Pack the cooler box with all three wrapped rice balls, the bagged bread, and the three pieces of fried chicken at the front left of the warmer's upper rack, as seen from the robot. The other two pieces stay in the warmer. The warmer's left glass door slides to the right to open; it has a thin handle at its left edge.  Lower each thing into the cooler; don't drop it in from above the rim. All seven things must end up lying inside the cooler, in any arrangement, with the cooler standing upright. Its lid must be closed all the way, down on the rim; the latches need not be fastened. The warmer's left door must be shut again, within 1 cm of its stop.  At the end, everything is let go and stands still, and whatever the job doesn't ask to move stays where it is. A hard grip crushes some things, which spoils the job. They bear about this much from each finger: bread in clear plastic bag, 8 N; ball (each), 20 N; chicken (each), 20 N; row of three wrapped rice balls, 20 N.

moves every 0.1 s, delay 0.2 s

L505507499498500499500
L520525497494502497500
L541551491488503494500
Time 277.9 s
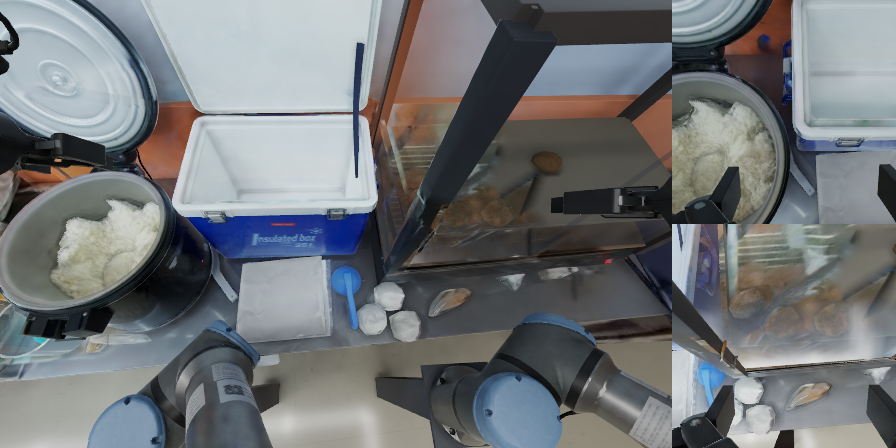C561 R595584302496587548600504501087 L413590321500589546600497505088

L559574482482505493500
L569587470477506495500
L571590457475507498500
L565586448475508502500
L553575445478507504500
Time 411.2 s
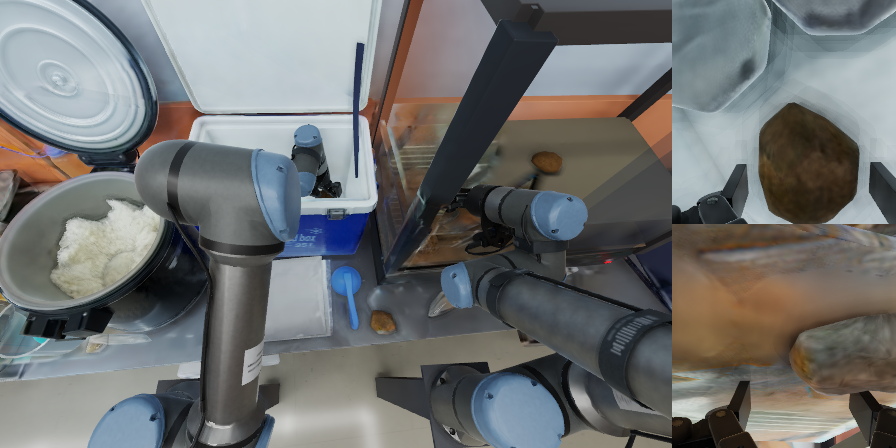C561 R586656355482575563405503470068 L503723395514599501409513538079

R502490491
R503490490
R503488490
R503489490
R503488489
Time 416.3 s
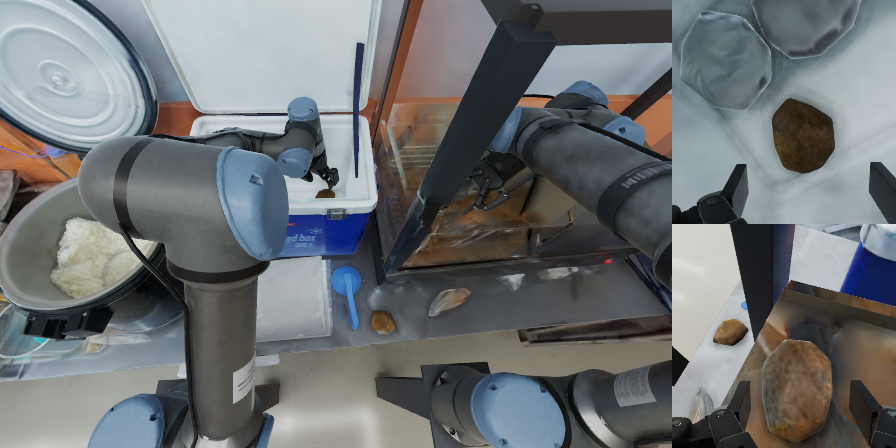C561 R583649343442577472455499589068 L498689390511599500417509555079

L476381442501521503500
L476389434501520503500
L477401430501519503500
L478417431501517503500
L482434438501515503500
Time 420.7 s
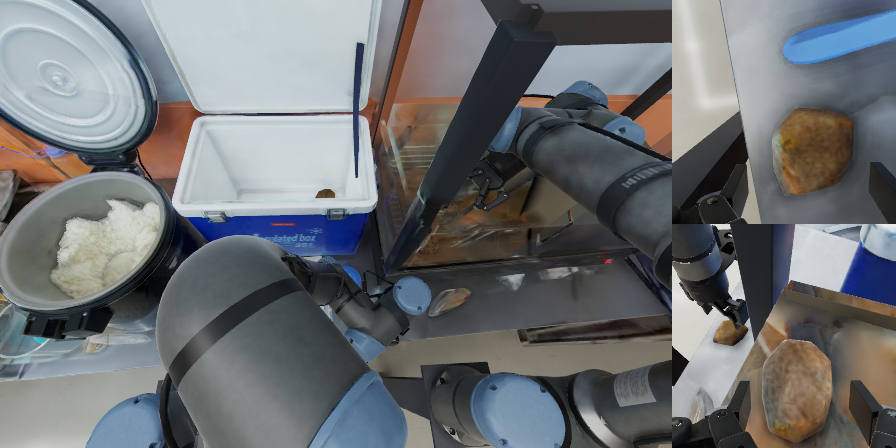C561 R583649343442577472455499589068 L550724285500600500503500600079

hold
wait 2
L499506501500501500506
L499512503500503500506
L498512503500503500506
L499512502
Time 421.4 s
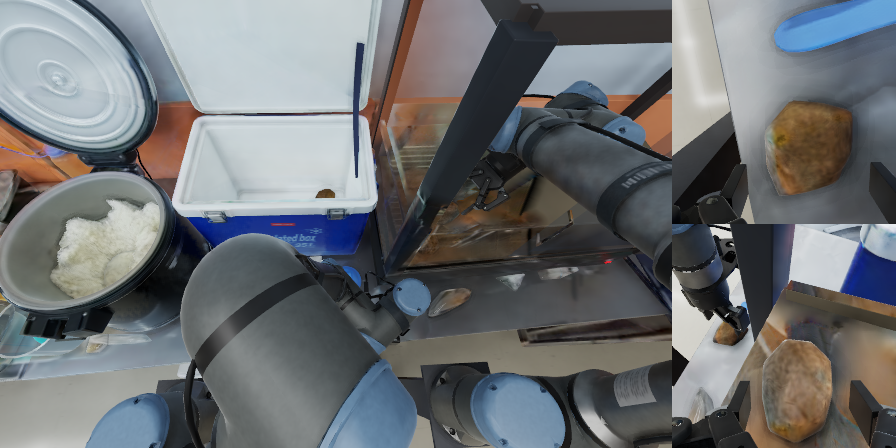C561 R583649343442577472455499589068 L551727285500600500504500600085

L499512501
L499516500
L500515500
L500510500
L500509500
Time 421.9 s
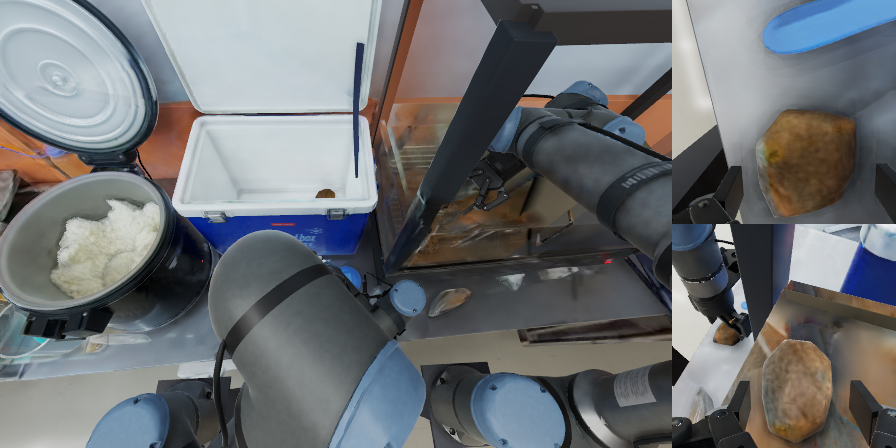C561 R583649343442577472455499589068 L550733286500600500506500600085

L500508500
L500509500
L500507500
L500504500500500500474
L500502500500500500474
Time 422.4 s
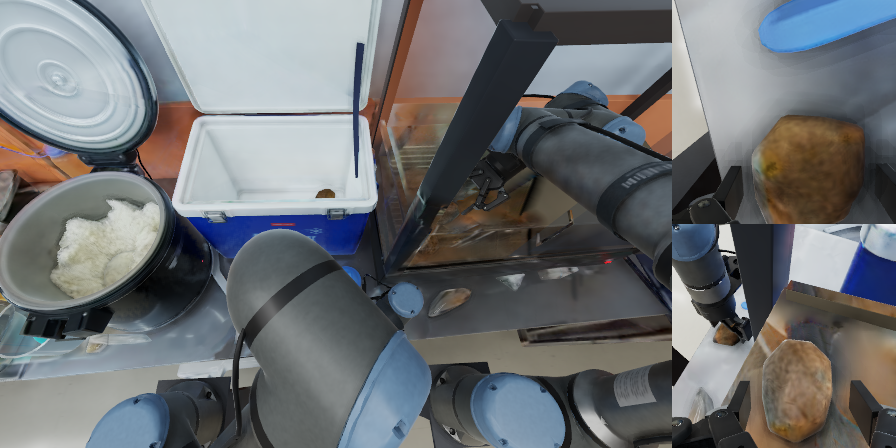C561 R583649343442577472455499589068 L550736286500600500506500600085

L500500500500500500476
L500500500500500500493
L499499499500500500495
L499500500500500500495
L499498499500500500495
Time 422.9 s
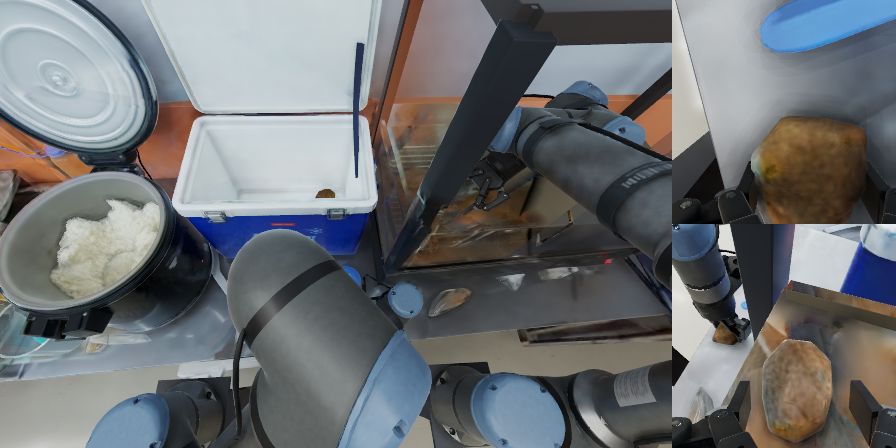C561 R583649343442577472455499589068 L550736286500600500506500600065

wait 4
L500497500
L500495500
L500490500
L500487500
L500484500
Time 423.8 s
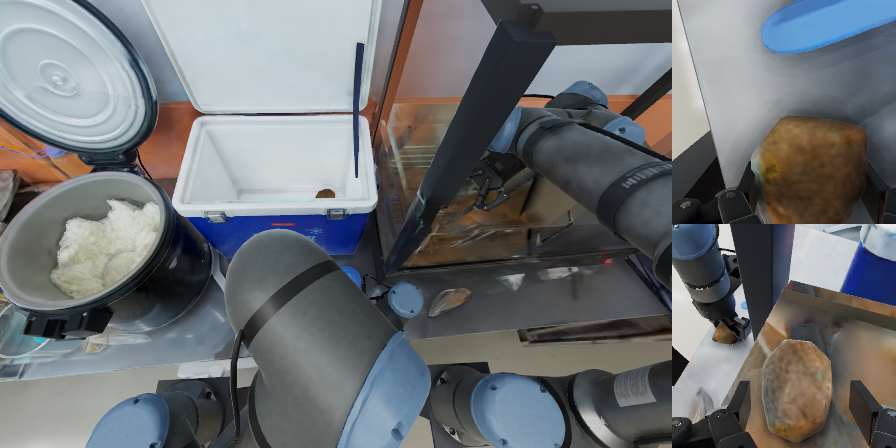C561 R583649343442577472455499589068 L550734286500600500506500600065

L500484500
L500483500
L500486500
L500492500
L500498500
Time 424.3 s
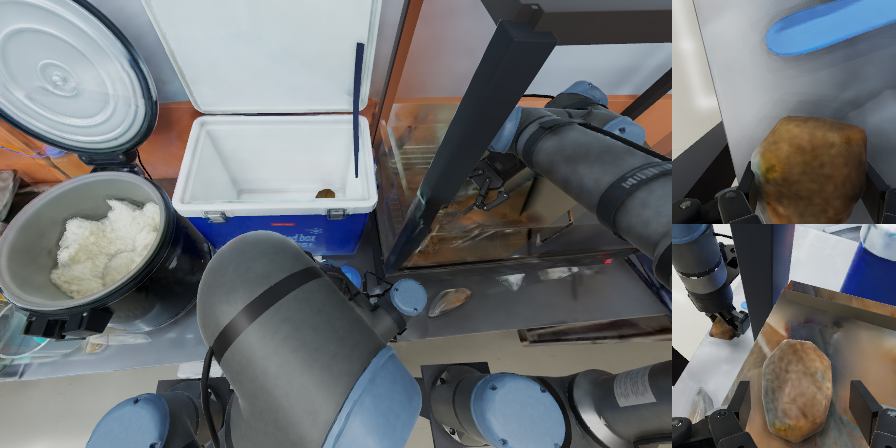C561 R583649343442577472455499589068 L550727286500600500506500600065

hold
hold
L493495500501500502490
L475482502501501506490
L449463503501502512490
L424446503501504517490
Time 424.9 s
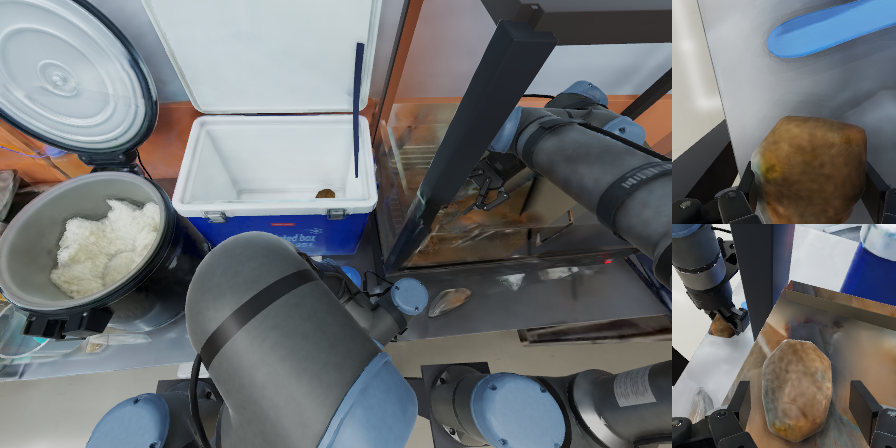C561 R583649343442577472455499589068 L547725285498600500506500600065

L407436497501505521490
L397434490500506523490
L397437483498506523490
L405445480497506520490
L424457481497506516490
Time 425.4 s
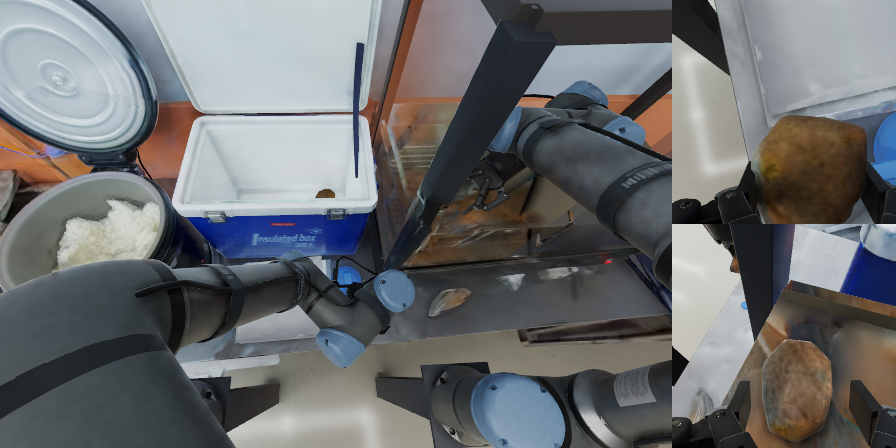C561 R583649343442577472455499589068 L507698283467594502513503599065

L450473486498504510490
L478488494499502505490
L494497499
hold
hold
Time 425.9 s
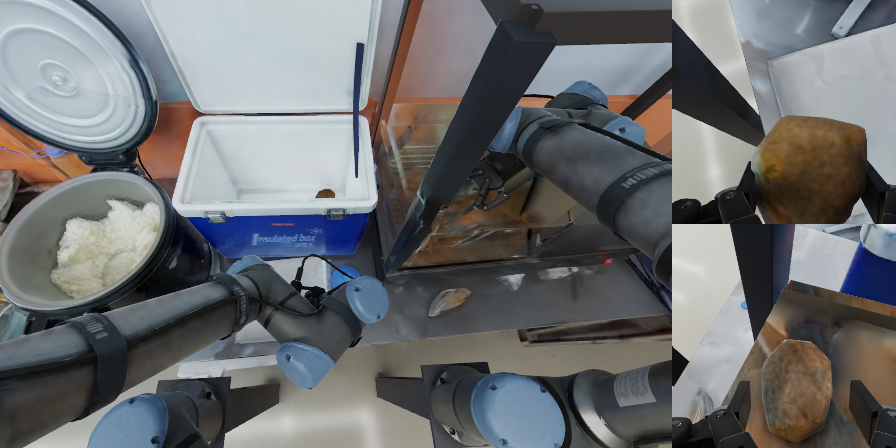C561 R583649343442577472455499589068 L486687278453588502518508598065

hold
L504497505500499499490
L513487518499495496490
L525472536497490491490
L533453555496486486490
L535435569497483482490
L531418578498481480490
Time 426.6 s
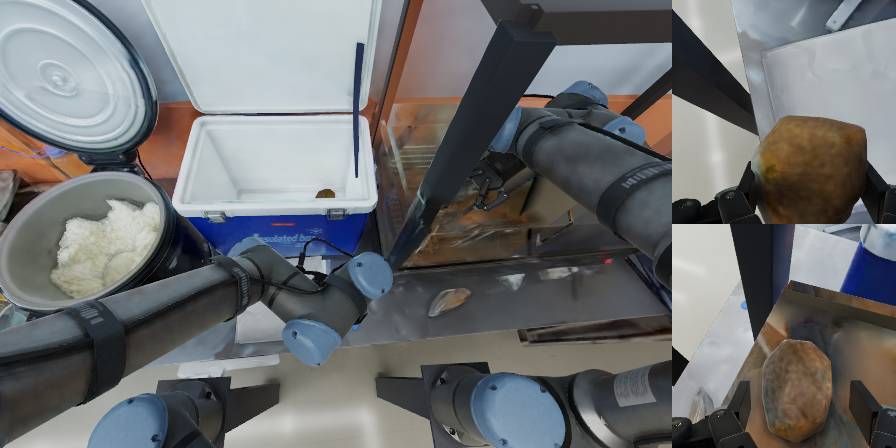C561 R583649343442577472455499589068 L493678289461592494509510599065

L522405580498480478490
L512397576499481478490
L502397567501483479490
L495406554502486483490
L492423539502489486490
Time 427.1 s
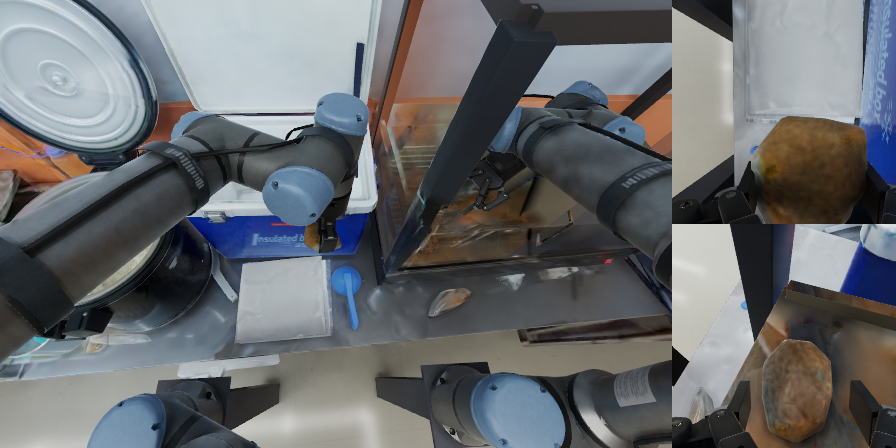C561 R583649343442577472455499589068 L503637323496599485483514598065

L494450523502493491490
L497477509501497496490
L500494502
hold
hold
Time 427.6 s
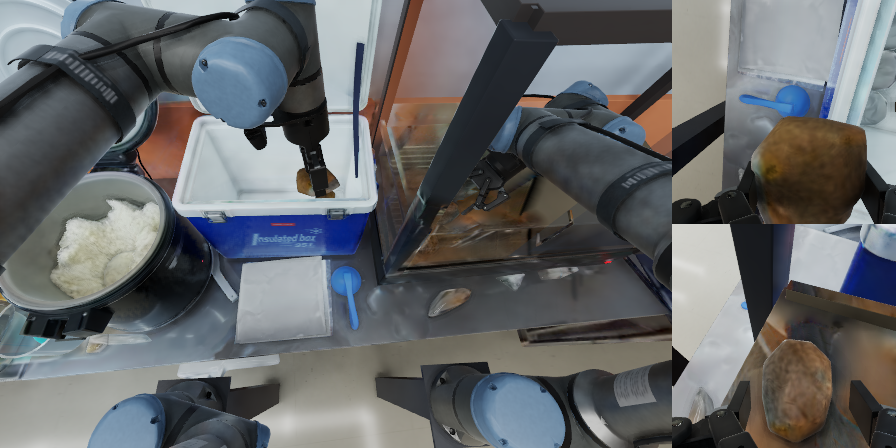C561 R583649343442577472455499589068 L501616333510599488475514596065

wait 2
L500504505500498500490
L499516519500495501490
L498534540501489502490
L495555559501484503490
L492572572502479504490
L488590578501476505490
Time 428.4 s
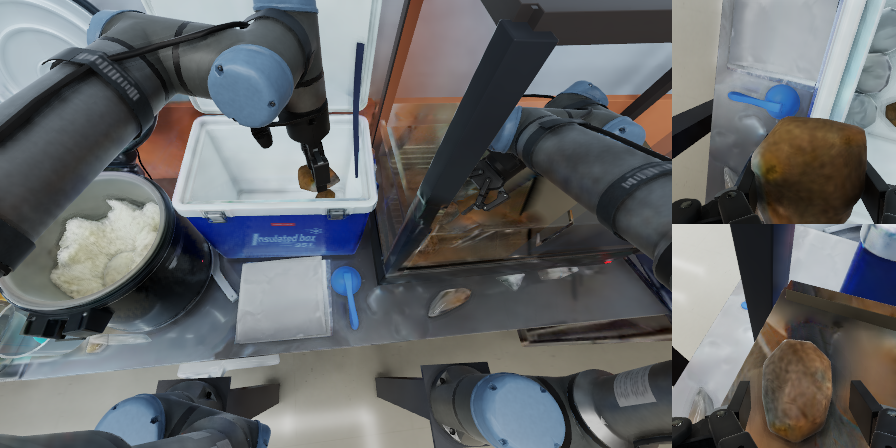C561 R583649343442577472455499589068 L501626345509599490465513593064

L484603580501473505490
L479613576501471505490
L476619568502471505490
L473620556503472505490
L472616544503474504490
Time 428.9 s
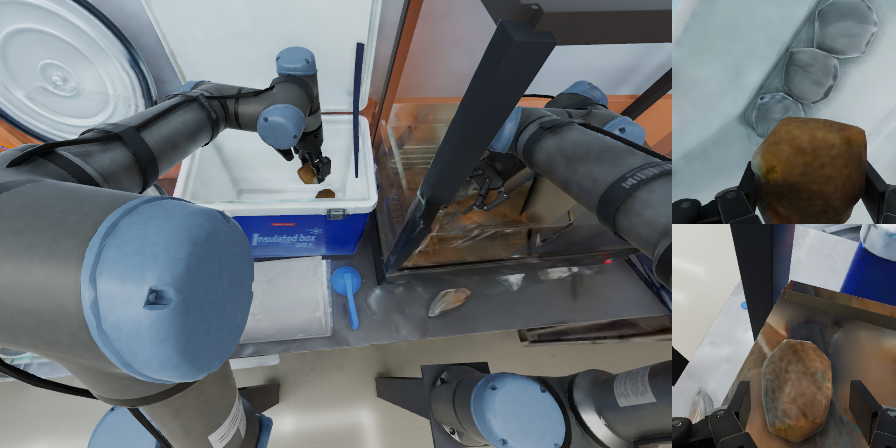C561 R583649343442577472455499589068 L494672379505600495430507571064

L473605531502476503490
L476591520501479502490
L481568513501484502490
L487543506501490502490
L494519502501496501490
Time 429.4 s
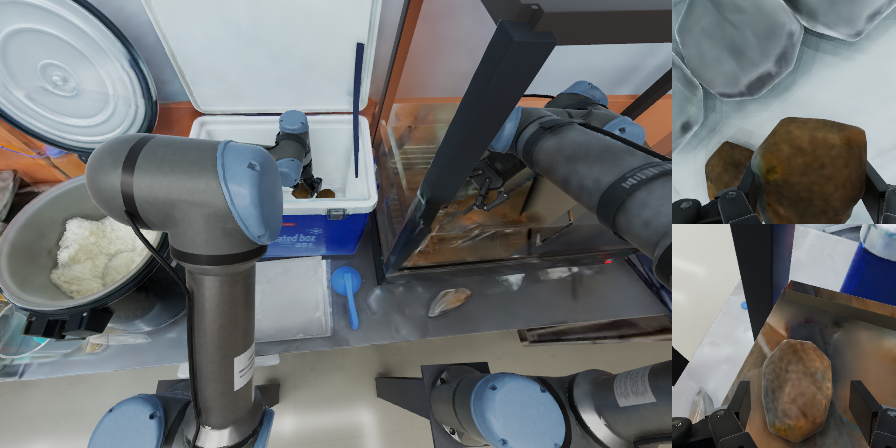C561 R583649343442577472455499589068 L483716394501600499409501542064

L498505501
hold
hold
hold
L499501500500500500517
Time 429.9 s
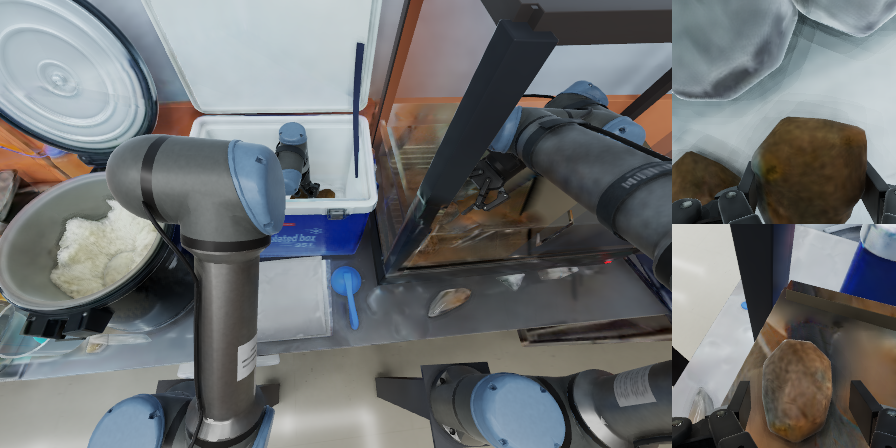C561 R583649343442577472455499589068 L482721394500600500408500539064

L499501500500500500517
L500500500500500500517
L500500499500500500506
hold
hold
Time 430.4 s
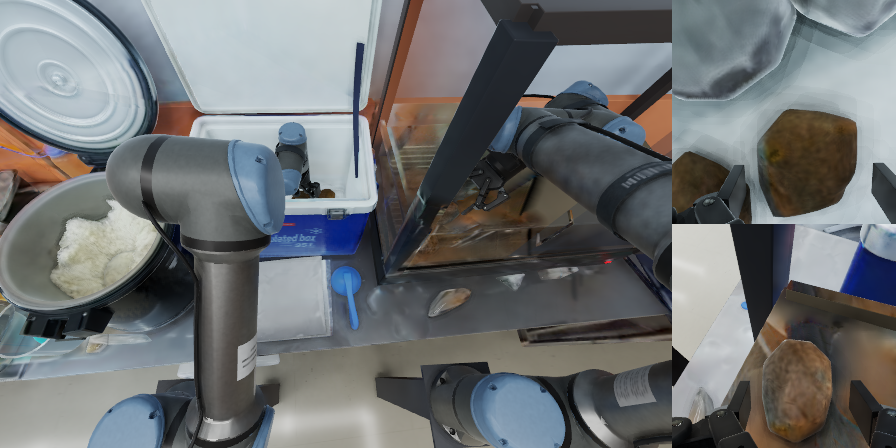C561 R583649343442577472455499589068 L482721394500600500408500539081

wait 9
R496504498500504500508
R492508496500508500508
R492507495500508500507
R492506496501504500500
R492507497
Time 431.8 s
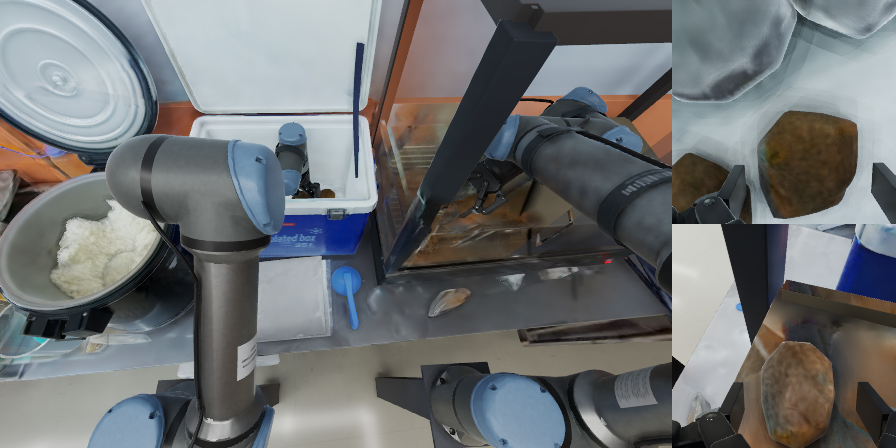C561 R581652342440577476462499592076 L482721394500600500408500539081

R490511496
R491510497
R494507497
R495506498
R495507498
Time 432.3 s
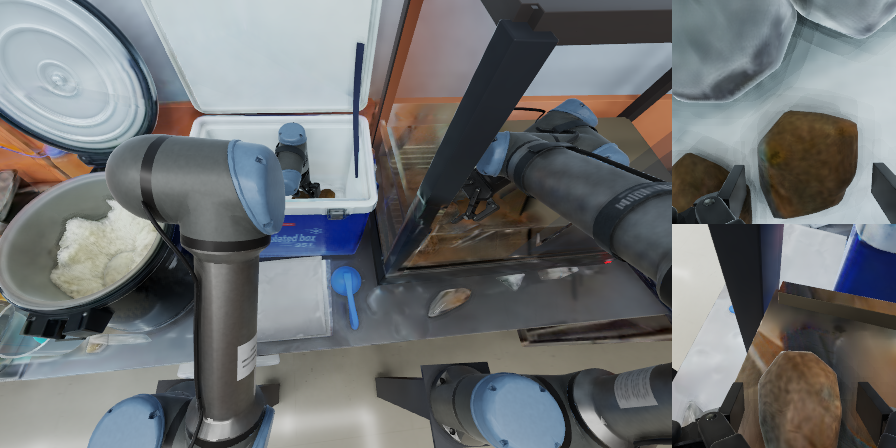C561 R578655341440577477462498593076 L482721394500600500408500539081

R494507498
R495505498
R497503499499500500472
R498501499499500500472
R499500500500500500475
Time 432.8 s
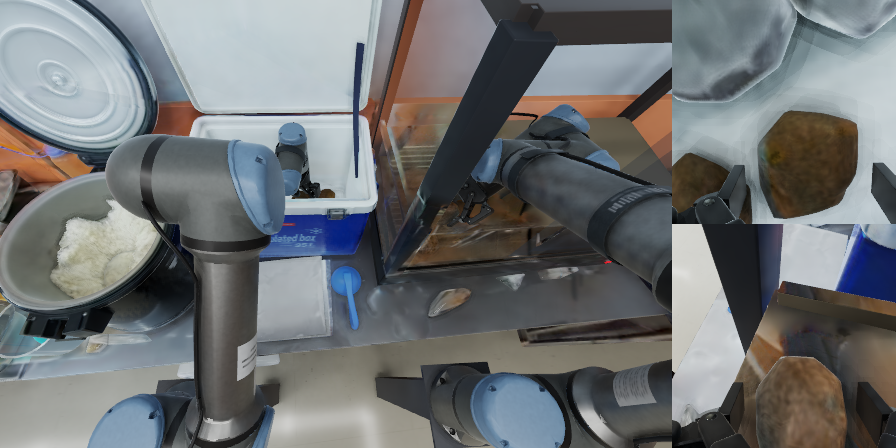C561 R576658340440577477462499593074 L482721394500600500408500539081

R500499500500500500491
R500499500500500500495
R500500500500500500495
R500500501500500500495
hold
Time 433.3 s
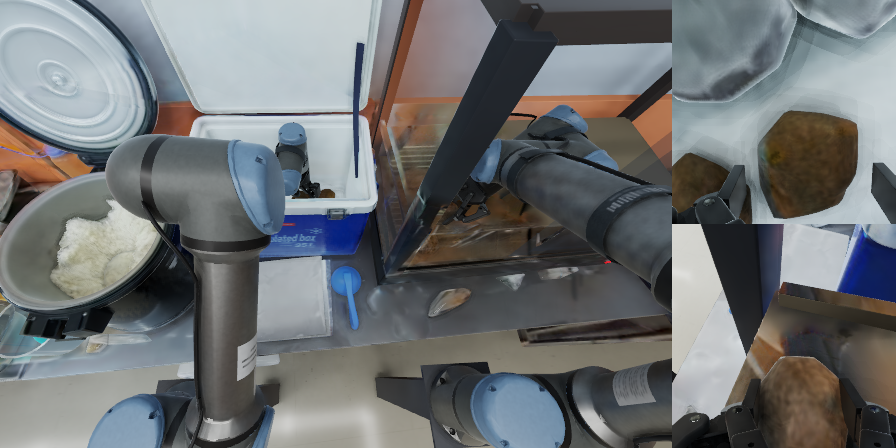C561 R576658340440577476462499593054 L482721394500600500408500539081

hold
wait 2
R500498500
R500496500
R500491500
R500486500
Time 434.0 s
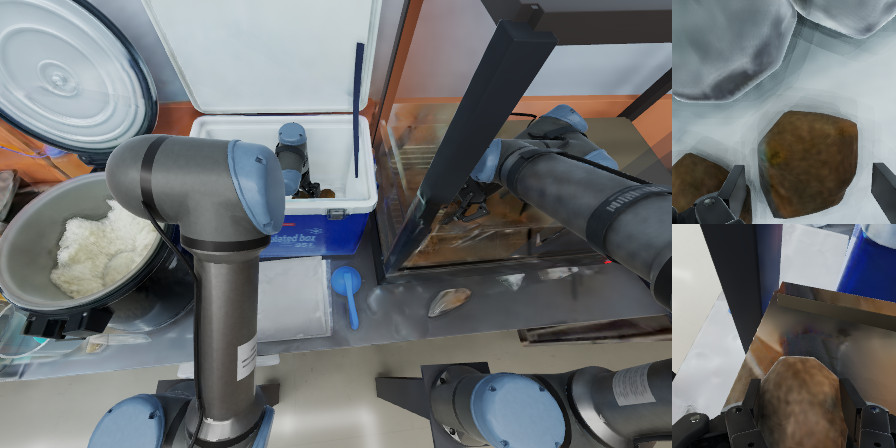C561 R576657340440577476462500593054 L482721394500600500408500539081

R500483500
R500482500
R500483500
R500489500
R500495500
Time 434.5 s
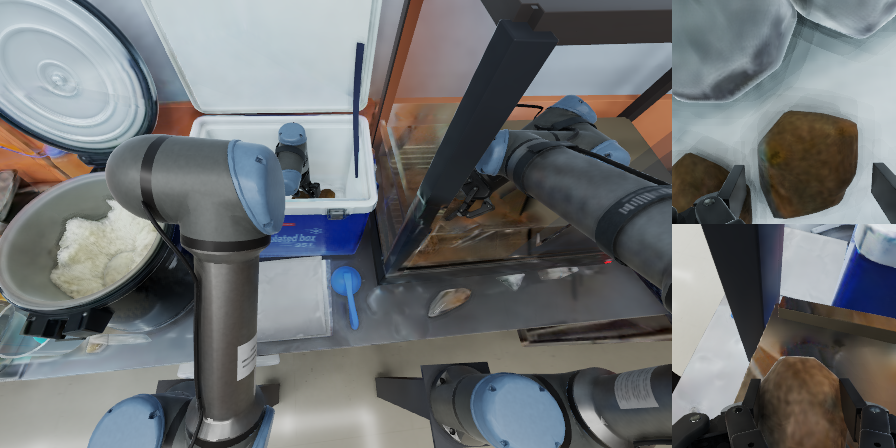C561 R576651340441577476462500593054 L482721394500600500408500539081

hold
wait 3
R502499496502499499490
R510498485505497497490
R521497469509494493490
R533497453513491489490
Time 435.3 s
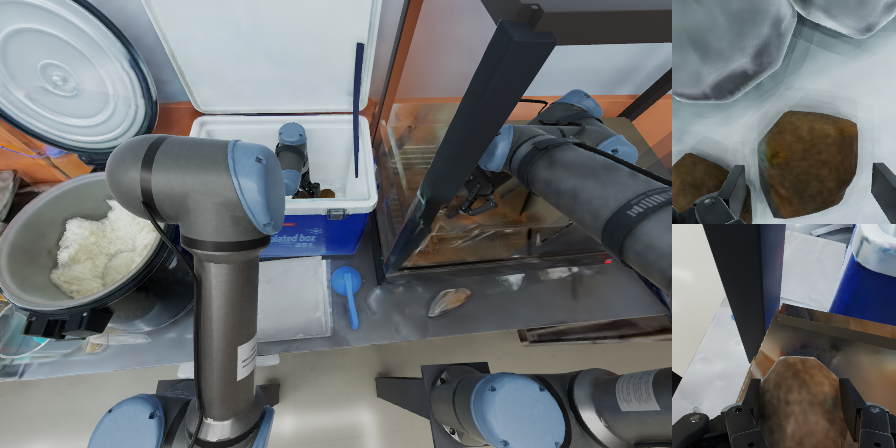C561 R577649338442578477461498592054 L482721394500600500408500539081

R542499442516489485490
R549504436517487482490
R552509434517487481490
R553514435517487480490
R552518439516488480490
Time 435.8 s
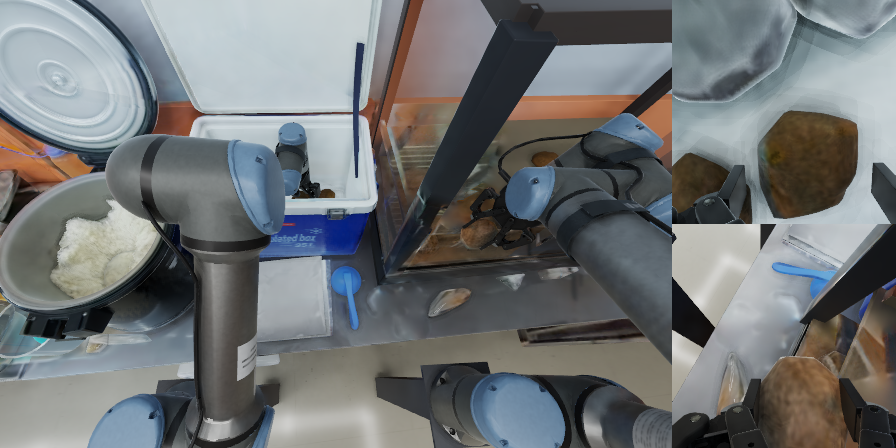C561 R595650313465593489444489582054 L482721394500600500408500539081

R549520446514490480490
R542520456511492483490
R532517468508494487490
R520511481504496491490
R509505491502498496490
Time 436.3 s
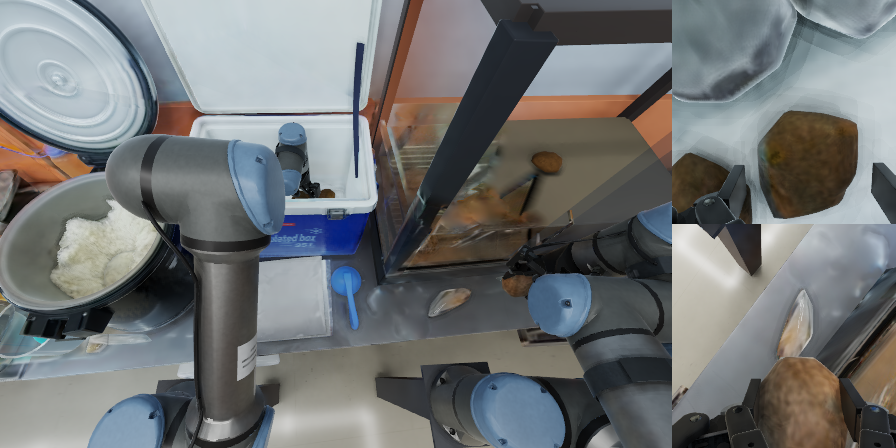C561 R615658290493600505429491570054 L482721394500600500408500539081

R502502497
R500502499
hold
hold
hold
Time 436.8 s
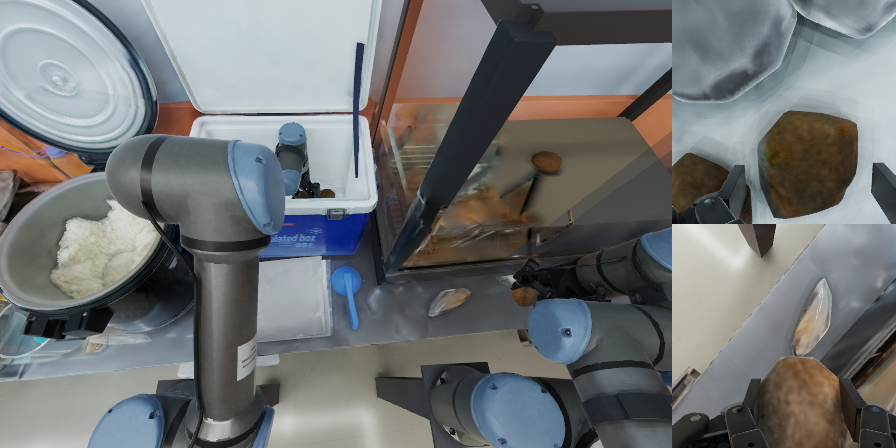C561 R617659288496600507428493569054 L482721394500600500408500539081

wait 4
R499504502499498499490
R497514509498490496490
R492529518497478492490
R487543525496466488490
R481552527496458484490
R477556526496452482490
R475554523496449481490
R476548518496450481490
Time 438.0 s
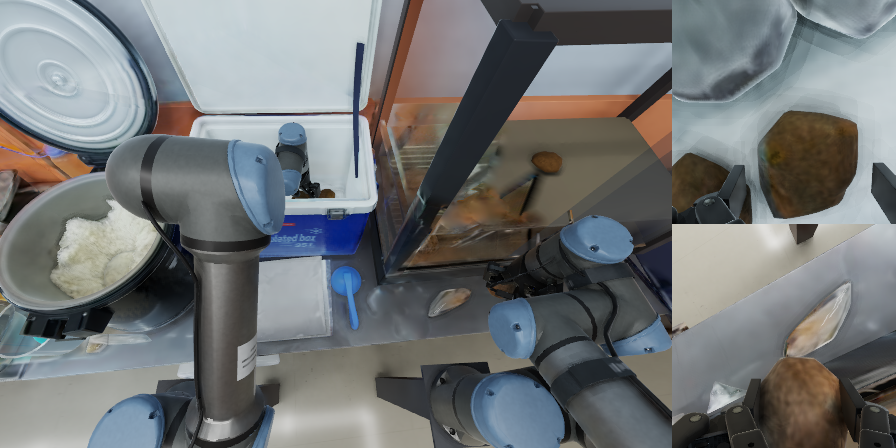C561 R611678298513599504404512524054 L482721394500600500408500539081

R479539514497453482490
R482530511498459484490
R487520509499467487490
R492511505500480492490
R497504503500491496490
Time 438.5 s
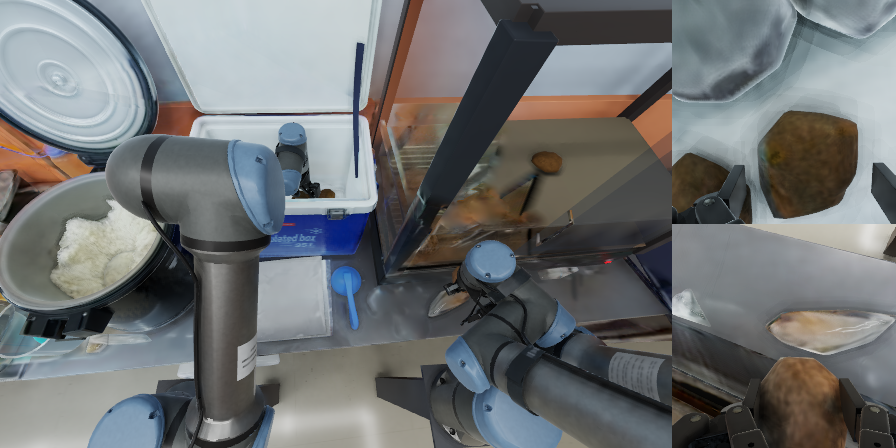C561 R602695305533593515417536457054 L482721394500600500408500539081

hold
hold
hold
hold
R496502499498497499490
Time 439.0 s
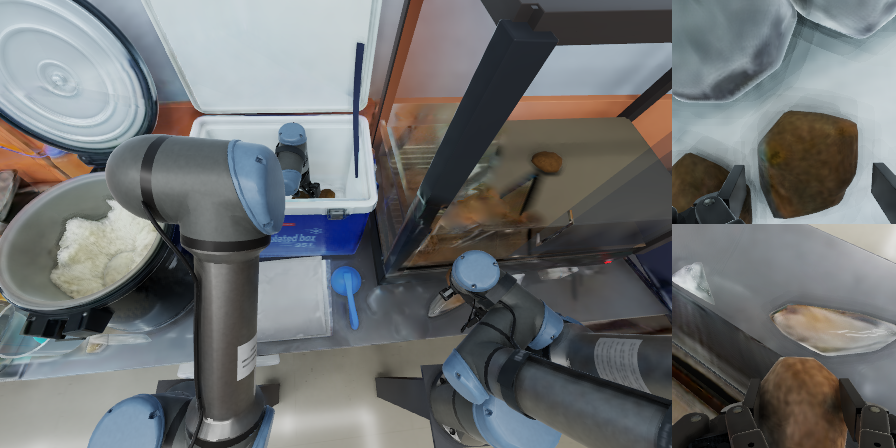C561 R601696305535592518422539451054 L482721394500600500408500539081

R488508493491491494490
R478515484482481486490
R473517475475473478490
R474514470472468471490
R478507470472467467490
R483499473475468465490
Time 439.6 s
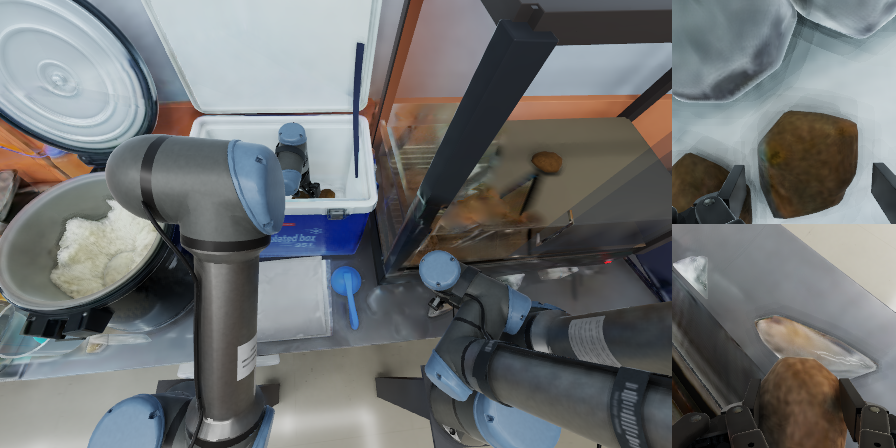C561 R593701298552585506451536421054 L482721394500600500408500539081

R488492478480471467490
R492489485486477472490
R495491491491485481490
R498496496496494491490
hold
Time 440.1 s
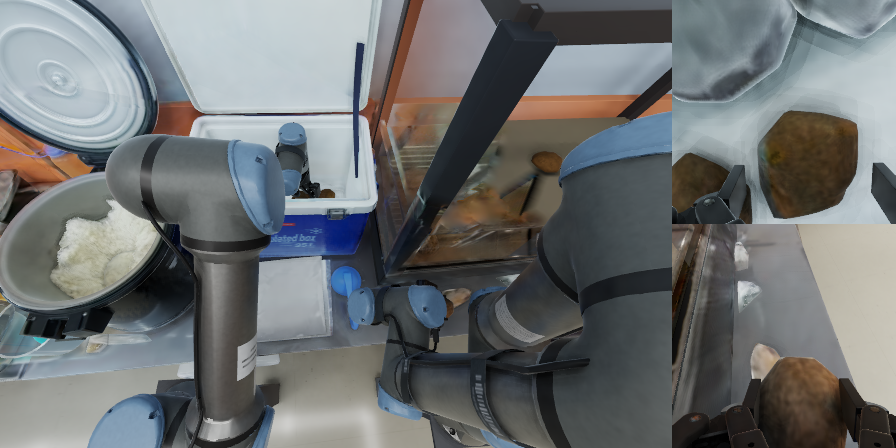C561 R587699289583555513502520402054 L482721394500600500408500539081

hold
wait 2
R497504499499500501490
R487515498497500504490
R475530497494500507490
R464543495492500510490
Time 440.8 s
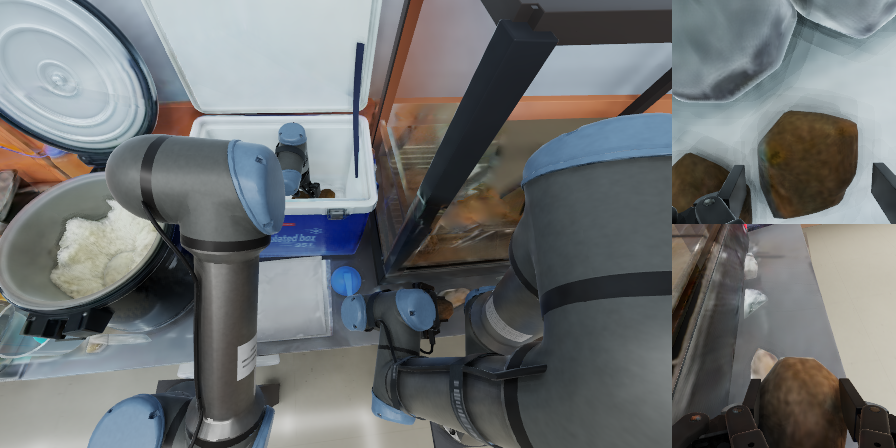C561 R585700289583555513504518402054 L482721394500600500408500539081

R459551494490499512490
R458554493490498513490
R461552494490498512490
R469543495492498510490
R480528497494498507490
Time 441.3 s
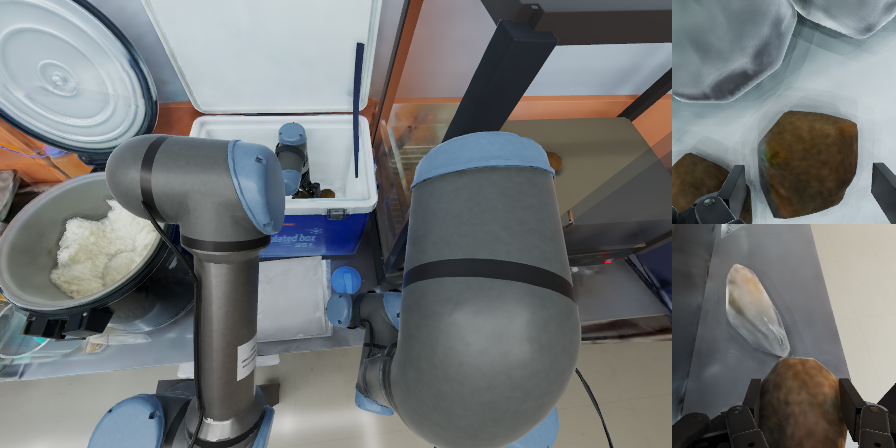C561 R568722286571570506503505400054 L482721394500600500408500539081

R492512499498499503490
R498503500
hold
hold
hold
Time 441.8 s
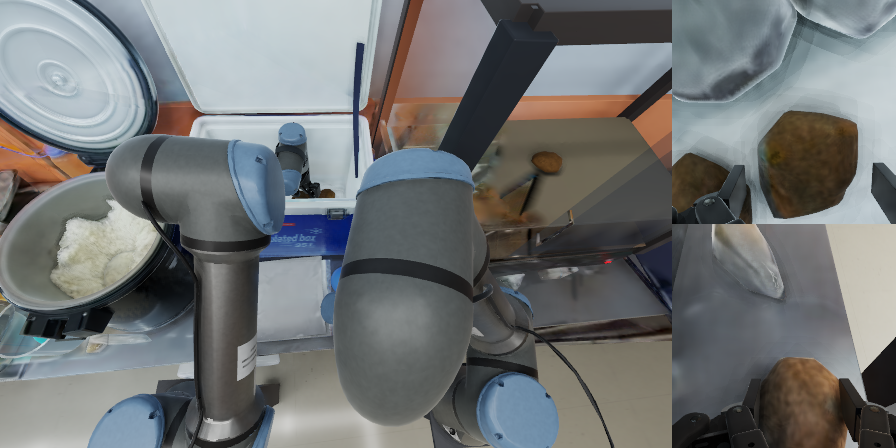C561 R563729286567574503504501400054 L482721394500600500408500539081

hold
R500505500
R500509500
R500511500
R500508500
R500505500
R500504500
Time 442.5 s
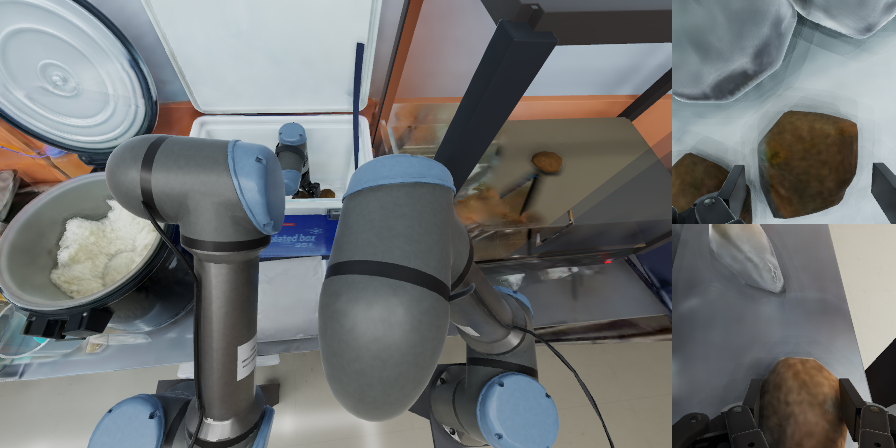C561 R563732286567574503504501400054 L482721394500600500408500539081

R500502500500500500522
R500501500500500500522
R500500500500500500522
R500500500500500500510
hold
